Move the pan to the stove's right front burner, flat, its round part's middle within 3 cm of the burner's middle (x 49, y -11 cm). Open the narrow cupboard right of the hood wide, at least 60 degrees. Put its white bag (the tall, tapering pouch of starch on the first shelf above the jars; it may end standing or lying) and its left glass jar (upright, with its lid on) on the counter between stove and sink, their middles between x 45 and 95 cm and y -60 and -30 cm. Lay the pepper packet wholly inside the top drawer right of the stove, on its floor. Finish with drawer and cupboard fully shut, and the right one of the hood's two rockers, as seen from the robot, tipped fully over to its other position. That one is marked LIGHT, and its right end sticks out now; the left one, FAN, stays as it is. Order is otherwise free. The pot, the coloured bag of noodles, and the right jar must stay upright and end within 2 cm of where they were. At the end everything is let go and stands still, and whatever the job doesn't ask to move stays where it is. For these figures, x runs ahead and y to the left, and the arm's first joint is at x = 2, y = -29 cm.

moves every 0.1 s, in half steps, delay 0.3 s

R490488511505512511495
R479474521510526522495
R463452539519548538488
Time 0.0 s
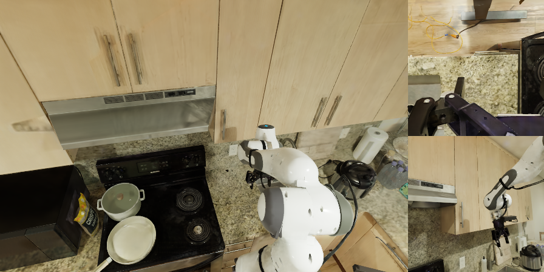C541 R569738418505598480401502484087e558627321

R454432554525564550492
R447416563531576559484
R442406567533584564490
R441404568530588568482
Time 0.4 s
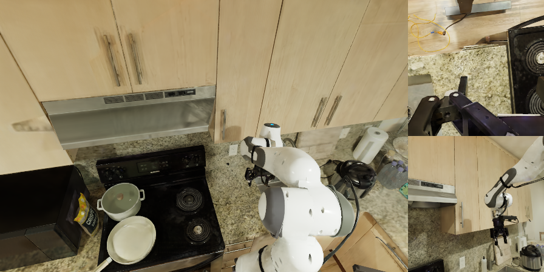C541 R565735422491598484401490497078e559627320

R439408565527590569490
R441416559518592569487
R441424555508592571495
R444430551496590574495
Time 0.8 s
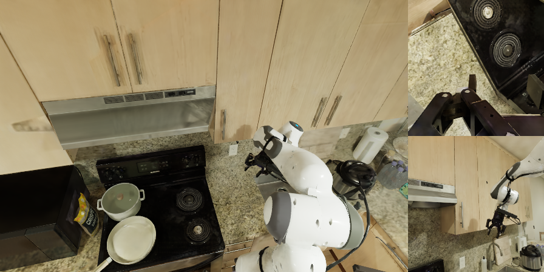C541 R556722433457590510416456532059e561627315

R448436550486588576500
R454442549478586578500
R457444550474584579500
R458444549472582580500
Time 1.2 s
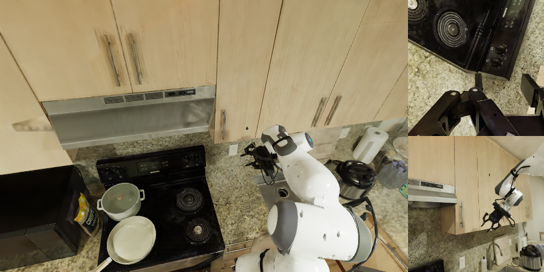C541 R547710444438568539459430559049e562627309

R458446549471582581500
R460446547469582582500
R460446547469580582500
R461448546470578584500
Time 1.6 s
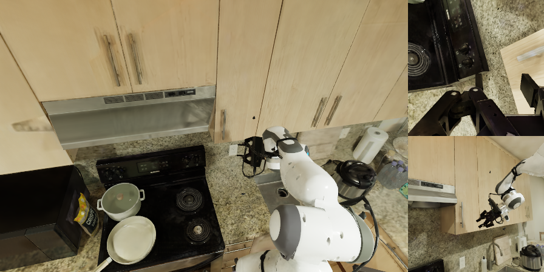C541 R541702454436548560517433572049e563628308

R463446549471578583500
R466452557474570573500
R468460565475564566500
R471482577478546549500
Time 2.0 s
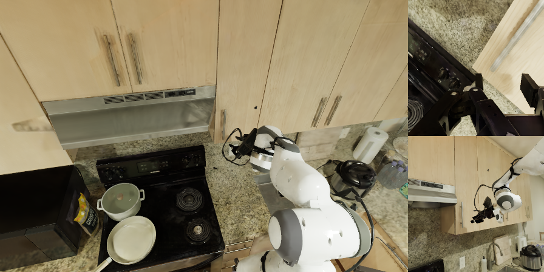C541 R534694462448532579569461561049e561627308

R473500587482534534500
R478516593489522520500
R482524596491514510500
R488526586495510502500
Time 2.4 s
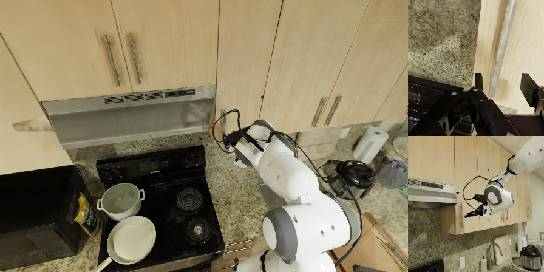C541 R528687469463526589591492540049e558627313

R490522577496506500500
R496514554497506499500
R500506535
R505500520
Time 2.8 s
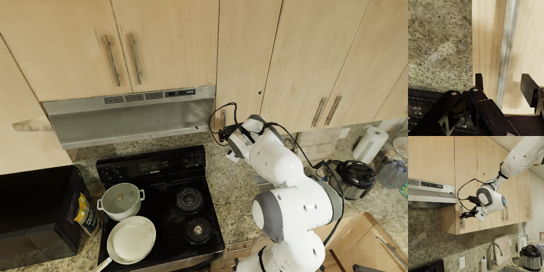C541 R524690480466527590593500536049e554627324

R507498510
R507496506
R504498505
R502500504500502500460
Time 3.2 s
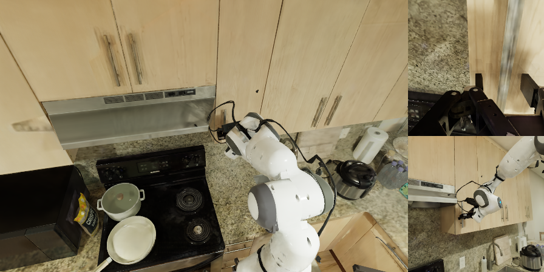C541 R523692485466527590594500535049e553628330

R500504504500500500460
R499504503500500500460
R499504503500500500464
R499500503500500500474
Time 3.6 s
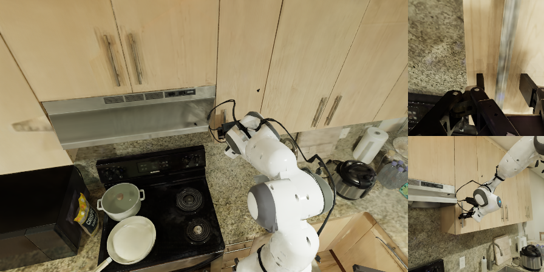C541 R524691486468528591594500533042e552628330

R503500501500500500483
R505500502500500500488
R505500502500500500488
R505500502500500500488
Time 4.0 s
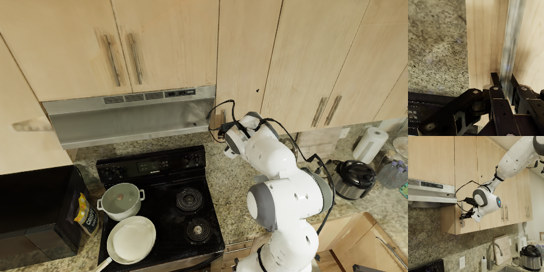C541 R523691486468528590594500534013e552628331

R505500502
R505500502
R505500502
R505500502
R505500502
R505500502
R505500502
R513500481500494500490
R524500461500488500490
R539500435501482502490
R551500409502478504490
R552500415500484504490
R566500407500484504490
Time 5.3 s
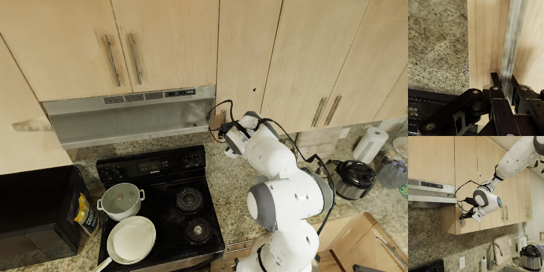C541 R523691485465529589593499537013e553628329

R575500403500484504490
R570500416498486505490
R581500416498486505490
R590498416498484505490
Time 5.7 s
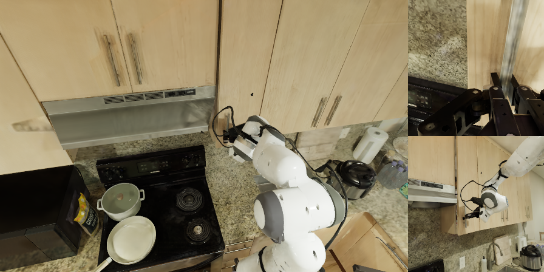C541 R527691477455528585588497548013e556627321

R579498432499488507490
R589498434499488507490
R597498437499486507490
R583498450499490507490
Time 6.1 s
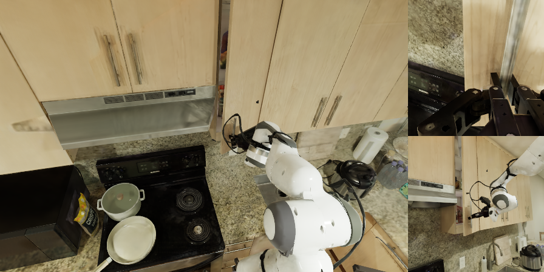C541 R534692467446529579582497557013e560627312

R591498453498490505490
R595498458498486505490
R580498469498488505490
R584498473498486505490
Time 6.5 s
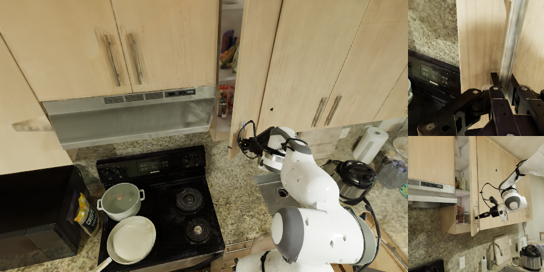C541 R544691459438528573576498565013e564628306

R583498480495484504490
R562498487495484504490
R564500491495480504490
R566500495495476504490
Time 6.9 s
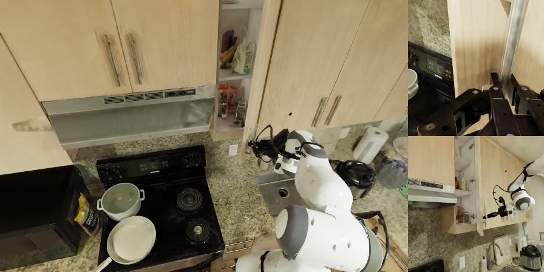C541 R557691454433528569571497570013e565628305

R549500498495478504490
R557500501495476504490
R561500504497474503490
R548500505497476503490
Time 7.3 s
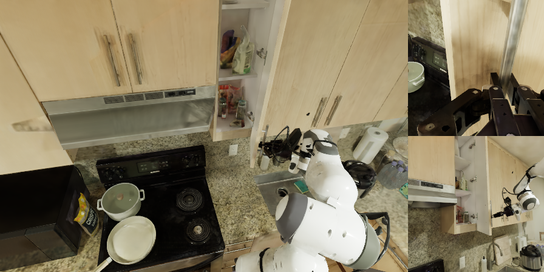C541 R569691452428528563565498576013e567628312

R549500507499478503490
R543500509498478501490
R536500508498478501490
R531500506498480501490
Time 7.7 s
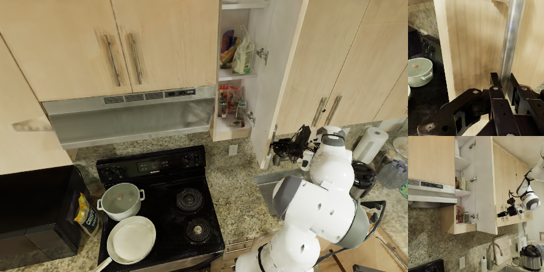C541 R579691453422528556559499581013e568628324

R519500503501484502490
R514500502501486502490
R512500501502488504490
R512500501502490504490
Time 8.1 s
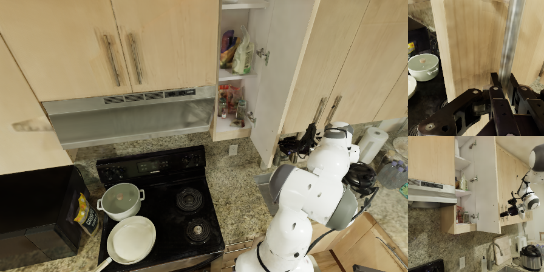C541 R586691455418529550552500585013e568630335

R513500501502490504490
R514500502502490504490
R514500502501492506490
R513500501501492506490
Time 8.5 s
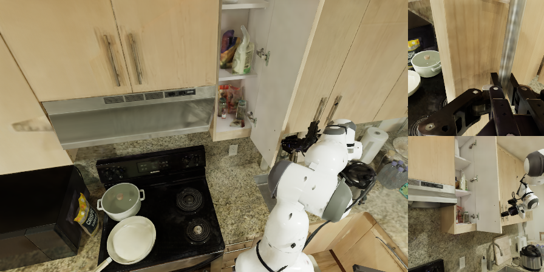C541 R588691456417530547549499587013e569632342

R508500499502494505490
R503500497502496505490
R498500495502498505490
R495500494502498505490
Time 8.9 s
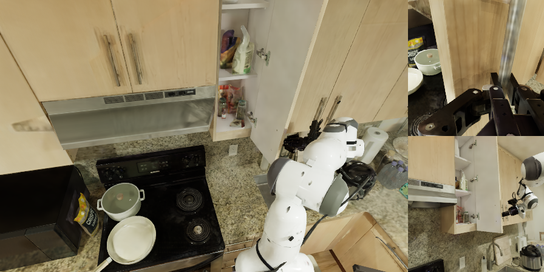C541 R591691457415530544546500589013e570634346

R494500492502498505490
R494500492502498505490
R494500492502498505490
R494500492501498506490
R494500492
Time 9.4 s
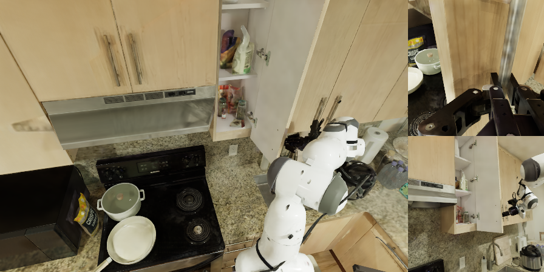C541 R592691457415530544546499589013e570634347

R494500492
R494500492
R494500492
R494500492
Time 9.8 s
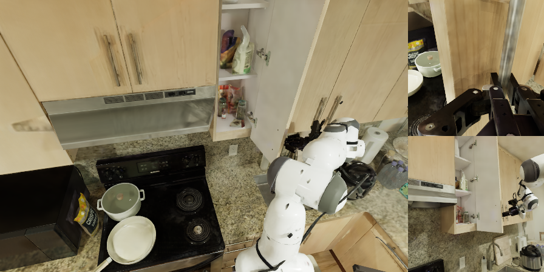C541 R592691457415528544546500589013e570635348

R494500492500498500516
R496500491500498500516
R498500490500498500516
R494498492500496500507
R514488483
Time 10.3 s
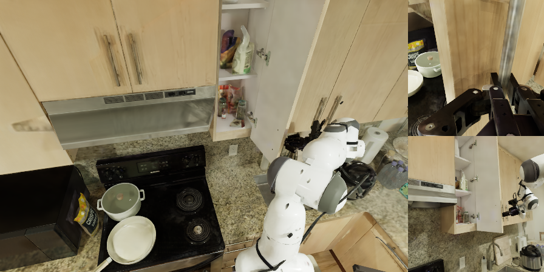C541 R592691457415528544546500589017e570635348

R537480475
R553470448496508495500
R561462427494518492500
R530458410491534489500
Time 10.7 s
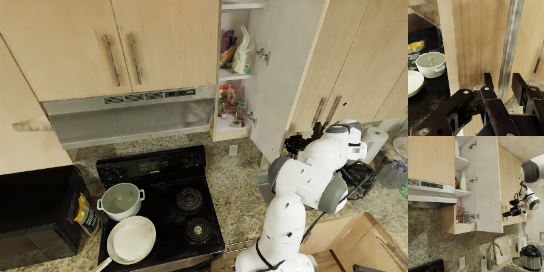C541 R594691455414527544546500589028e571635347

R495458415491538491500
R459454404490548491500
R440458415493542494500
R391456413493550494500
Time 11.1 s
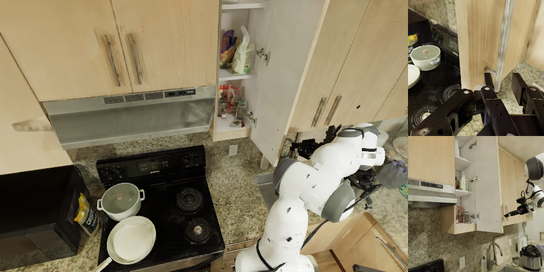C541 R606690445421533551554500584028e572632339

R353454412492558493500
R316456422491560491500
R295456429493556490500
R299454452498554490500
